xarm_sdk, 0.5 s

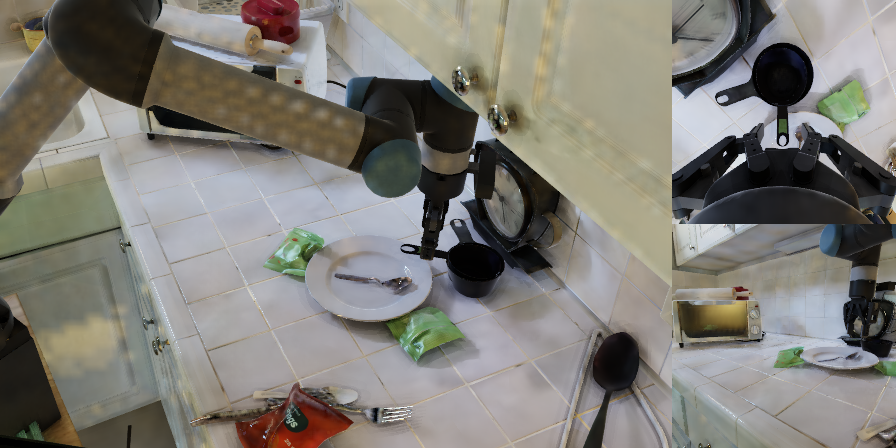R 572 -475 83, -4 7 -100, -88 -47 1, 60. Camera -287 -983 903, 60 50 -62, 63 -78 -1
arm.set_servo_cartesian([572.2, -475.3, 83.4, 179.7, 4.4, -62.0])
arm.set_gripper_position(596)

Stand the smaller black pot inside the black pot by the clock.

arm.set_servo_cartesian([569.2, -467.6, 103.2, 179.7, 4.3, -62.0])
arm.set_gripper_position(598)
